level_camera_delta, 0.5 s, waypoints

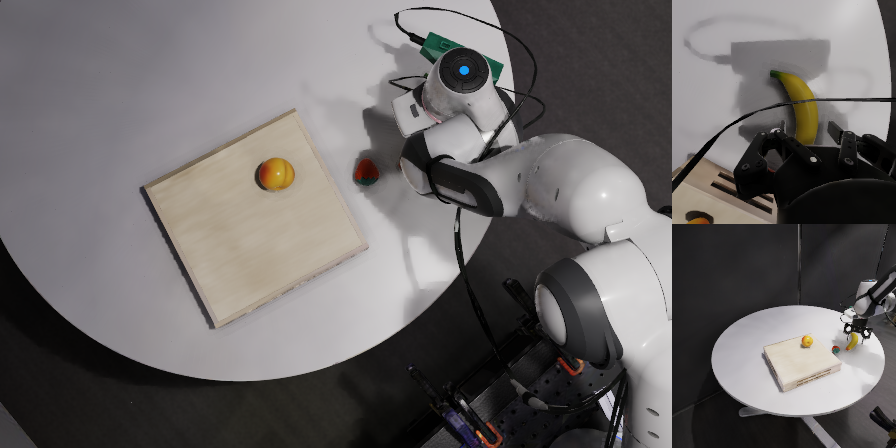R 178 1459 336, 0 100 0, 90 0 -44, 72. Camera 1480, 0 99 11, 100 0 0

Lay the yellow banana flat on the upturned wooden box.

R500501500500500500433
